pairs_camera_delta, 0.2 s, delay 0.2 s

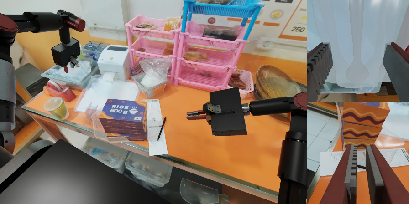R 132 49 513, -84 16 52, 14 -86 50, 7. L -480 -192 835, -33 58 75, -33 67 -66, 42. Base. Head 27 46. Camera 608, 0 -70 -72

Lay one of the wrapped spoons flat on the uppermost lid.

R: position x=+0 y=+0 z=+0 grip=+1 | L: position x=+0 y=-2 z=+0 rotation rx=+0.3 ry=-0.2 rz=-0.2 grip=-14 | base forward=+0 left=+0 turn_left=+0.0 | head pan=-0.1 tilt=+0.0
